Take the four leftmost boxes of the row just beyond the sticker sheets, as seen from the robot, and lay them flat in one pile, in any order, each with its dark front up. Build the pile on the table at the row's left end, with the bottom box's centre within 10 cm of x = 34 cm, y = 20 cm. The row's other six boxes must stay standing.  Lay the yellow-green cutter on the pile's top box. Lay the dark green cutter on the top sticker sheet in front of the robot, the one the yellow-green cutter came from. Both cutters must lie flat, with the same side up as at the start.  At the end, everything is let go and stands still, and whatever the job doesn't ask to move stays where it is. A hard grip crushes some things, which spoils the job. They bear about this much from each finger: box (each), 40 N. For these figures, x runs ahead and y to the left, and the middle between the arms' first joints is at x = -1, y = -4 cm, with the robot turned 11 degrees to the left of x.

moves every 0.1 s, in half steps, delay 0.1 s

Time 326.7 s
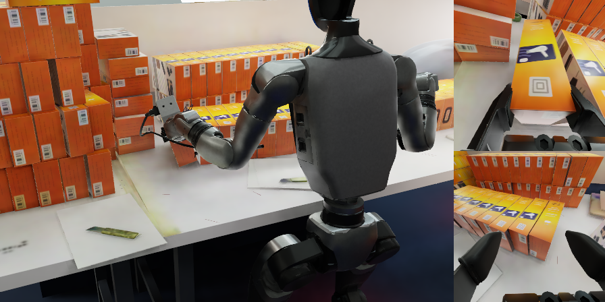C524 R596590564433527569572505569082e614599500 L464613542486540590593474526048e501598472

L500490500500500500460
L498480499500500500460
L494462499
L489446499
L485434499
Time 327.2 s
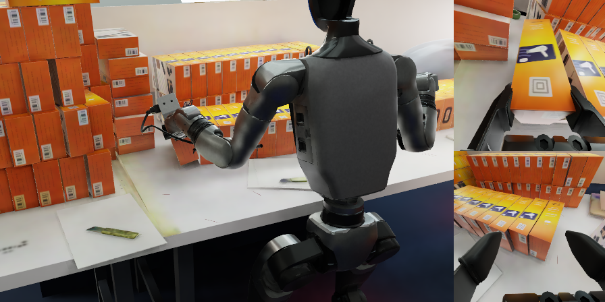C524 R596590564433527569572505569082e614599500 L464610541487542590593473527048e500598472

L485432499
L491448470502502501490
L499464440500504500490
L503474428
L501476428505498491490
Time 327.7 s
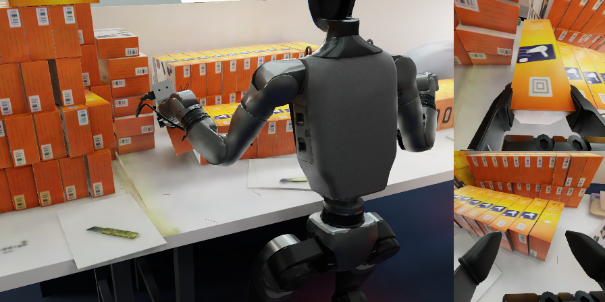C524 R596590564433527569572505569082e614599500 L464602533489544589593473526048e497596469

L497478426509492484490
L495484417510488478490
L493486442509490484490
L491494445511492476490
L491500438513490468490
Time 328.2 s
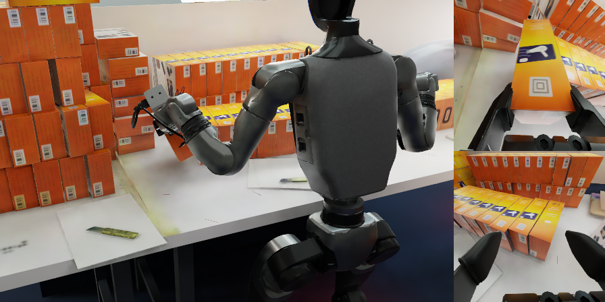C524 R596590564433527569572505569082e614599500 L464600519490542590586459529048e499596460

L485512437513488459490
L484514450514488458490
L484520471515488456490
L484522480513488455490
L484524496513488455490e492494502
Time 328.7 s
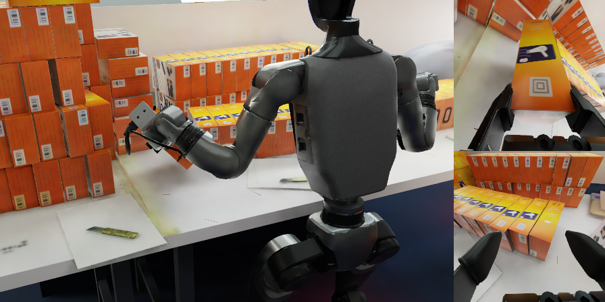C524 R596590564433527569572505569082e614599500 L462605510494537593565431532048e499596457

L487524507513490455490e489494508
L488520518515490456490
L487518527514488458490
L490520531512488457490
L491522534512490454490
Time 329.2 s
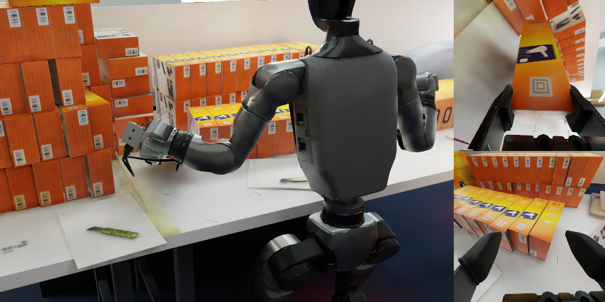C524 R596590564433527569572505569082e614599500 L460611515498530595536411529048e497595463

L495526538508492452490
L498524538506494455490
L498514524505496471490
L497514519503498474490
L495512518502500476490
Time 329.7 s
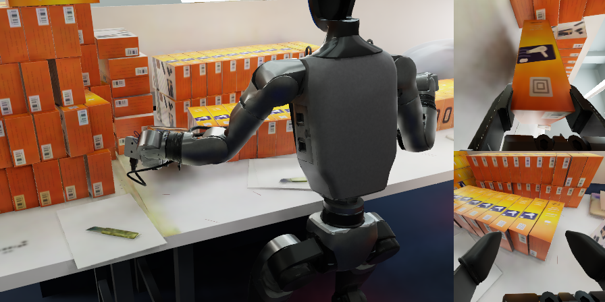C524 R596590564433527569572505569082e614599500 L461616522503526596508404526048e493592470

L496510520502500476490e471470502
L502510517503502479490
L500502512505500487490
L498502508506500494490
L498502504
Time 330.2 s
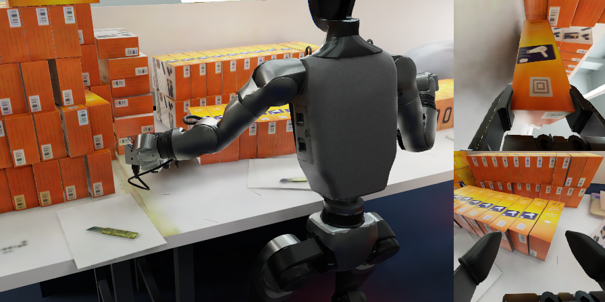C524 R596590564433527569572505569082e614599500 L461619525507526596495404526048e489588471

L495506502
L497512501
L496506500
hold
L496498498
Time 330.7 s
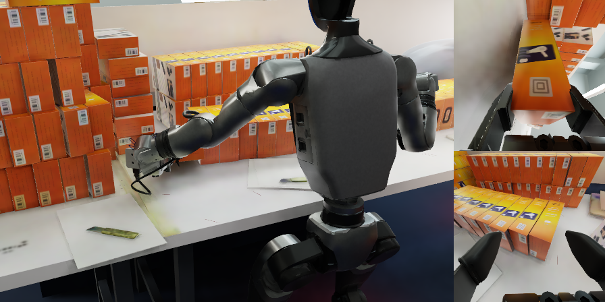C524 R596590564433527569572505569082e614599500 L461621526507524597495403525048e487585472

L496496498
L496496498
L496496498
L496498498
hold
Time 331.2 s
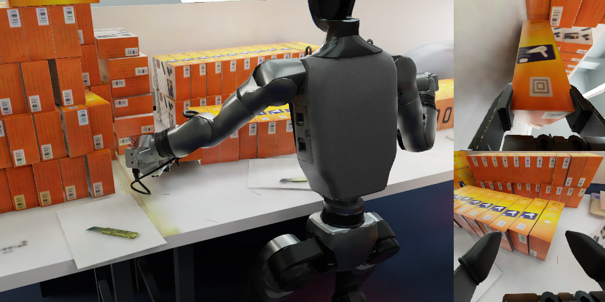C524 R596590564433527569572505569082e614599500 L460620525507525597496403525048e487585472

hold
hold
hold
L502508505484500500535
L502518508467500502535
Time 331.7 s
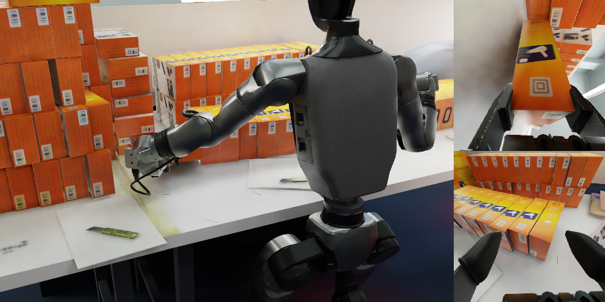C524 R596590564433527569572505569082e614599500 L460621526507527596496404528054e488586473

L504522505458498502527
L505524496455498503508
L508512477472500505500
L514506462488502509500
L518502455497500510500
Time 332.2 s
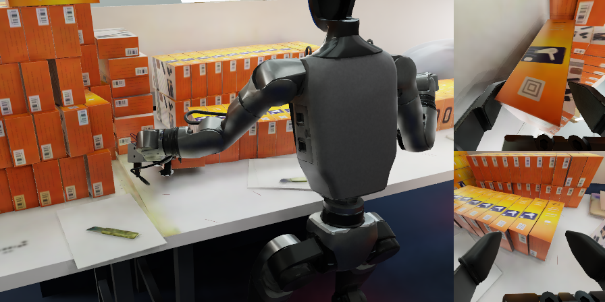C524 R596590564433527569572505569082e614599500 L462625524506551586500414551081e493591474

L517498464500498509500
L513490473502496508500
L511490481503498506500
L508494486
L514492487500506512500
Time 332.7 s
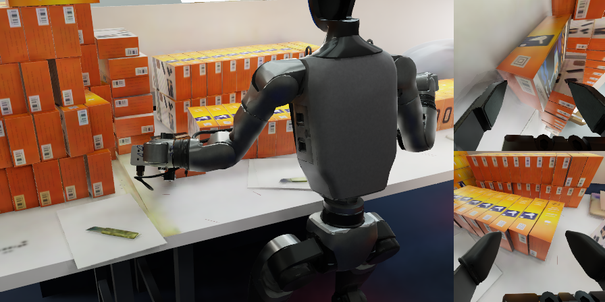C524 R596590564433527569572505569082e614599500 L464624517501550587504413550081e498596469

L519486490498512520500
L516488495499510515500
L512496500499506506500
L508506498
L509510496
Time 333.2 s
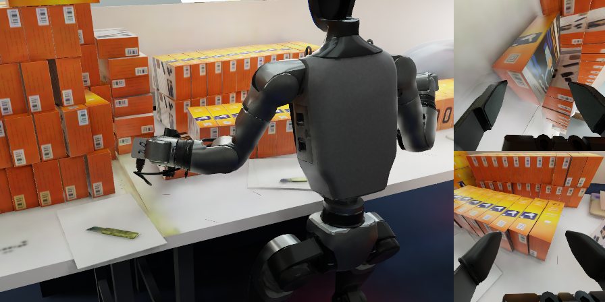C524 R596590564433527569572505569082e614599500 L465621517500549587514414549081e499597466

L507510495
L505508496
L504506497
L504504497
L503504499
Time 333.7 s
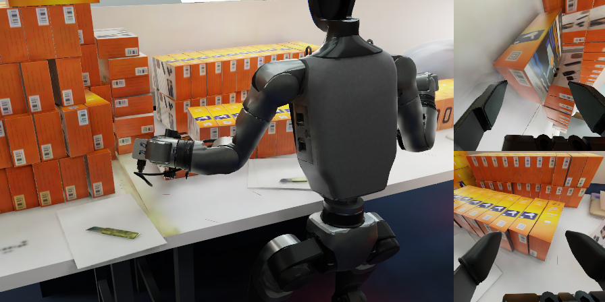C524 R596590564433527569572505569082e614599500 L466621516501550586514414550081e499598466

hold
hold
hold
hold
L508496490499504515500
L517492482496510532500
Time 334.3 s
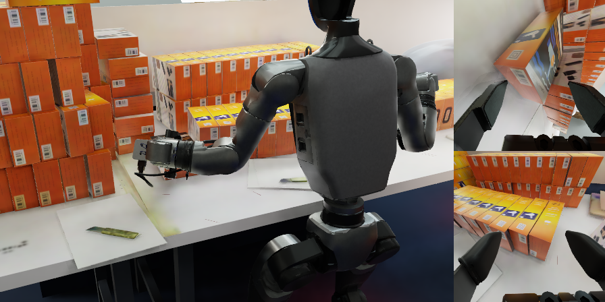C524 R596590564433527569572505569082e614599500 L467622516501551586515415550081e501598464

L522482485496514545500
L522476494496516548500e525504450
L523472504496516548500e521502454
L526466514499518547500
L529462525499518547500
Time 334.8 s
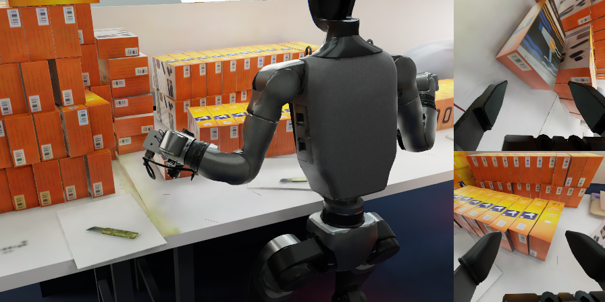C524 R596590564433527569572505569082e614599500 L473618514494553584548427549081e506600455

L530470524497516546500
L527478526495514547500e511498481
L525482530495514547500e507498483
L527486538495514547500
L526488539496512548500
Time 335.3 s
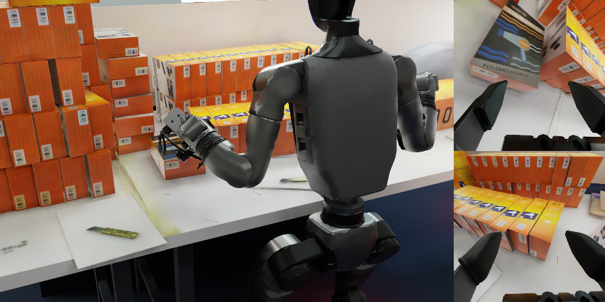C524 R596590564433527569572505569082e614599500 L479614519489552585573446542081e508600452

L525494537495512547500
L522496535494510545500
L513498526495506534500
L509498521497506530500
L506498519498506529500
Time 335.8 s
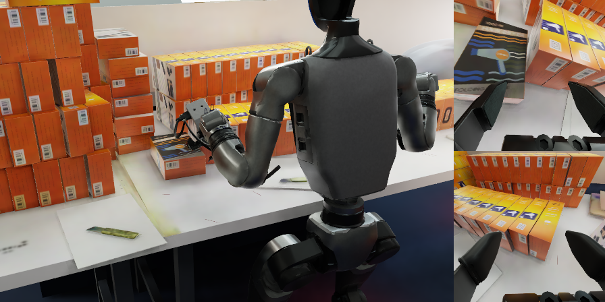C524 R596590564433527569572505569082e614599500 L486613528483551584590473535081e509600453

L505498516499504527500
L503498515498504524500
L497496510499502518500
L498496508500502521500
L499496511500504525500
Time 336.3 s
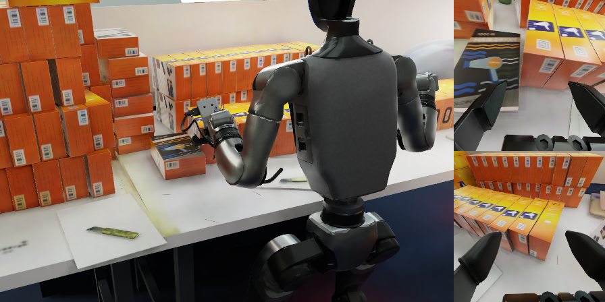C524 R596590564433527569572505569082e614599500 L488613530480550585594485530081e508600454

L500496512499506531500
L498496508497504526500
L495496504500500516500
L492494502502498508500
L490492501502496505500
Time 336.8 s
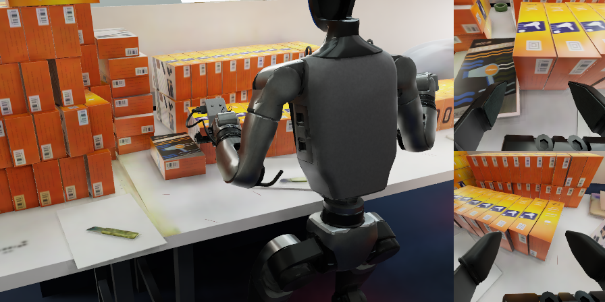C524 R596590564433527569572505569082e614599500 L490614532478547585597498526081e507599453

L489496499500496504500
L492496498
L491494500
L494496499
L496498500
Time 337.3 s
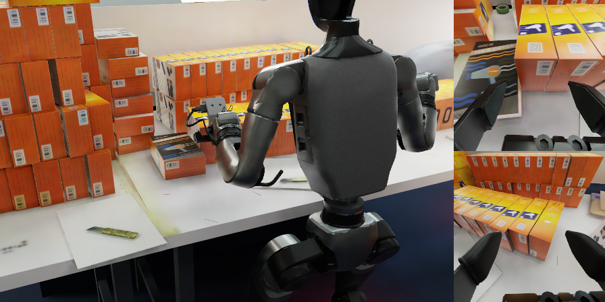C524 R596590564433527569572505569082e614599500 L489613532476547585596500527081e507600454

hold
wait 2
L495502518
L488506534
L489510542
L490514538
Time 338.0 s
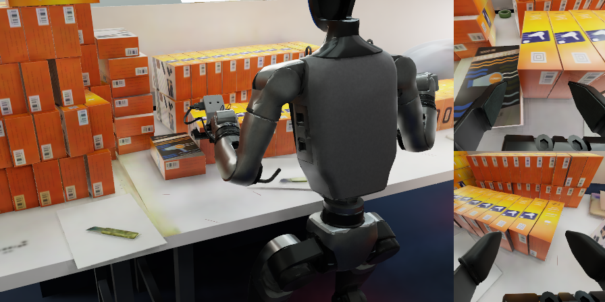C524 R596590564433527569572505569082e614599500 L487613537475546585596501528081e506600458

L492512535
L495510529
L497506526
L498504520
L499502518
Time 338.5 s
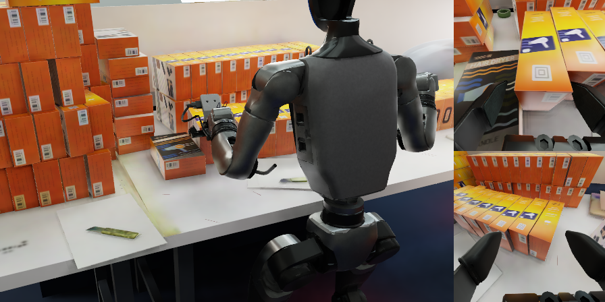C524 R596590564433527569572505569082e614599500 L485614543475547585596501528081e504600464

L499502518
L498500520
L498500520
L500500516
L501500510
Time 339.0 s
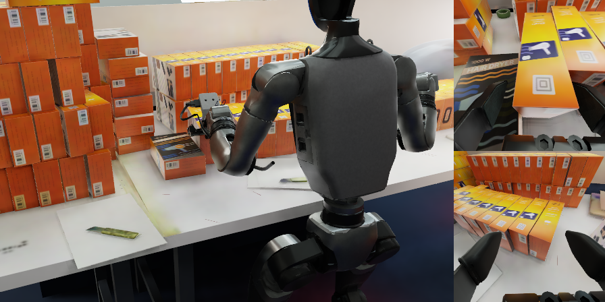C524 R596590564433528569572505569082e614599500 L484614546475547584596501528081e503600467

L503500506
L504500505
L504498505
L504498505
hold
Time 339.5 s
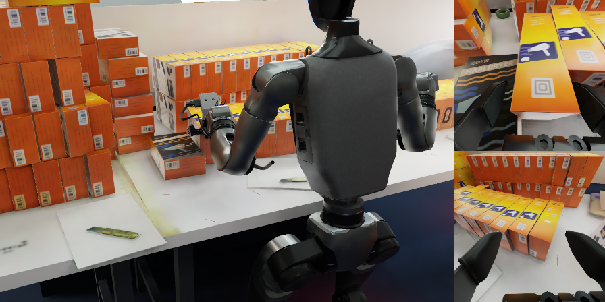C524 R596590564433528569572505569082e614599500 L484614547475547585596501528081e503600468

hold
hold
hold
L501500498500500500460
L499500497500500500460
L499500497500500500460
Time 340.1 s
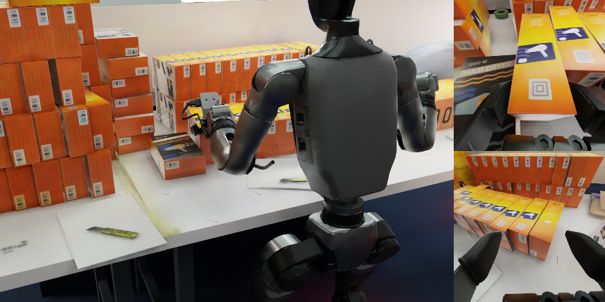C524 R596590564433528569572505569082e614599500 L484614547476547585596500527059e503600468

L499500497500500500460
L499500497500500500460
L499500497500500500460
L496488498500500500460
L496478498500498500460
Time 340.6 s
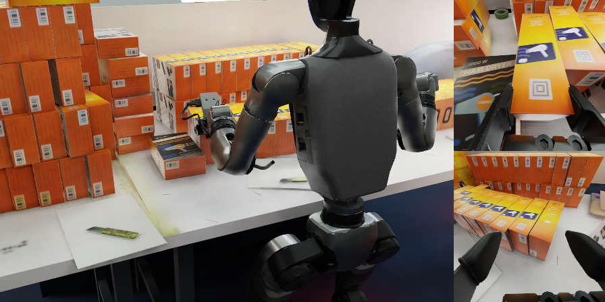C524 R596590564433528569572505569082e614599500 L484614547476547585596501527048e503599469

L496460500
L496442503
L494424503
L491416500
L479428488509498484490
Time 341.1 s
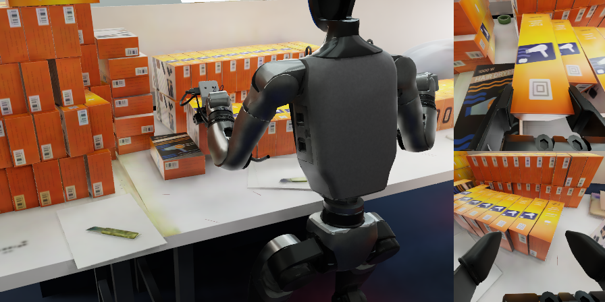C524 R596590564433528569572505569082e614599500 L483603547475548584596501528048e501598472

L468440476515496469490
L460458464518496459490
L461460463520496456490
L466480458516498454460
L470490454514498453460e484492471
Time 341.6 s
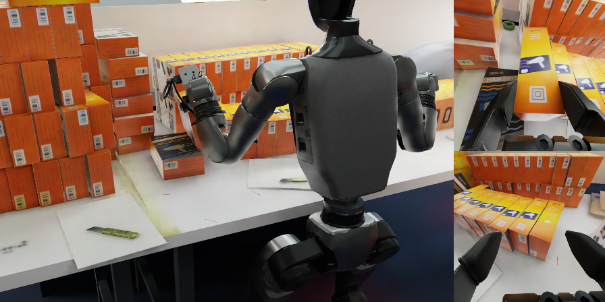C524 R596590564433528569572505569082e614599500 L475593540484544588591472531053e498596474

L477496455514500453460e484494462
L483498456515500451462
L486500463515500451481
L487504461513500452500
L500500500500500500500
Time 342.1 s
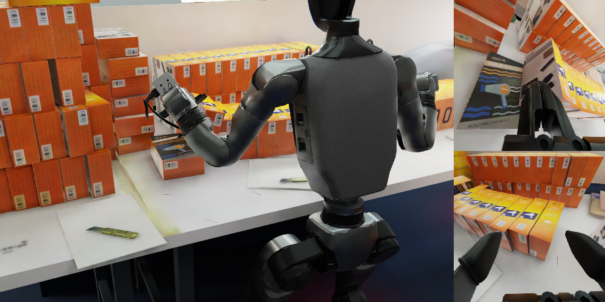C524 R596590564433528569572505569082e614599500 L470594530495539592575440529000e496595469

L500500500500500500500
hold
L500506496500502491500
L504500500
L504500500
